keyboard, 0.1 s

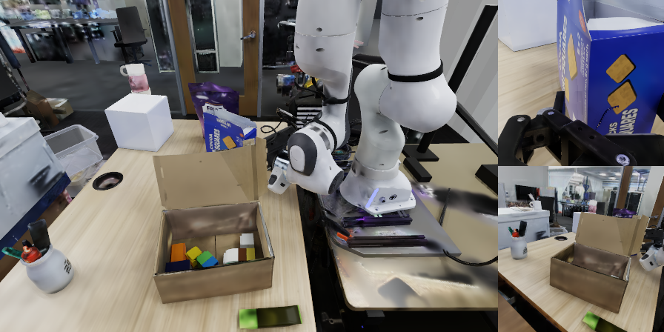R -10 473 715, -66 19 72, 74 1 67, 87. Camera 537, 0 60 80, 100 0 0

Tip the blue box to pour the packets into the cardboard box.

> a4 s6 x1
